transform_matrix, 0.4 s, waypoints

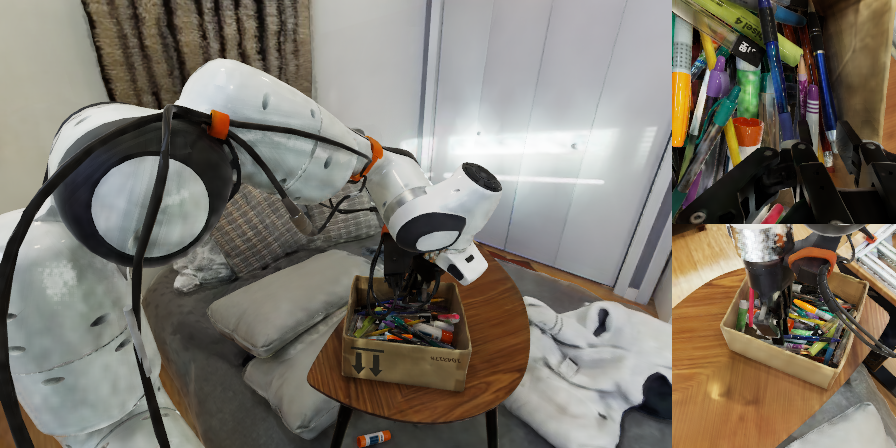R 531 -99 91, 16 37 -91, 83 46 33, 20. Camera -60 -333 586, 73 52 -45, 57 -82 -3
matrix: -0.542 0.825 0.158 0.531 0.807 0.459 0.372 -0.099 0.235 0.329 -0.915 0.091; gripper: 0.020

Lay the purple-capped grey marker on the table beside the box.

matrix: -0.564 0.811 0.154 0.531 0.795 0.483 0.366 -0.086 0.222 0.329 -0.918 0.066
